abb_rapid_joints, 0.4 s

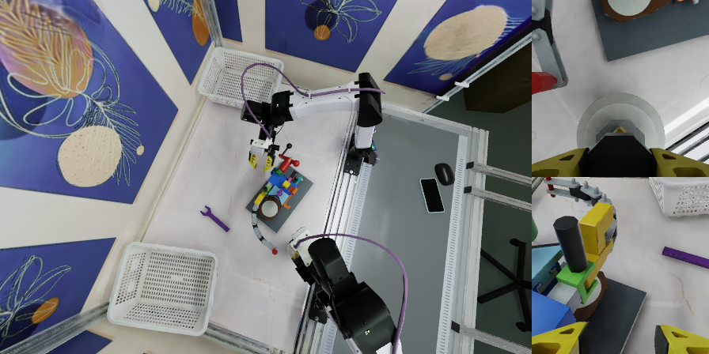R joints 14 111 92 -48 -65 -65, 374 -57 193, -7 92 -39, 100 6 -2, 31. L joints -45 65 81 -83 -6 -9, 166 159 249, 32 -19 -93, -57 -82 -3, 30. Camera 293 115 847, 8 -22 -97, -95 -31 -1
T_ROB_R: MoveAbsJ [13.8,111.2,91.6,-48.5,-65.1,-65.1], vmax, fine, tool0;
T_ROB_R: g_MoveTo 30.9;
T_ROB_L: MoveAbsJ [-45.0,65.2,80.5,-83.4,-5.6,-8.6], vmax, fine, tool0;
T_ROB_L: g_MoveTo 29.9;

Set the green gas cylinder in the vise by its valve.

T_ROB_R: g_MoveTo 31.9;
T_ROB_L: MoveAbsJ [-39.2,72.8,87.6,-74.7,1.9,3.4], vmax, fine, tool0;
T_ROB_L: g_MoveTo 0.0;
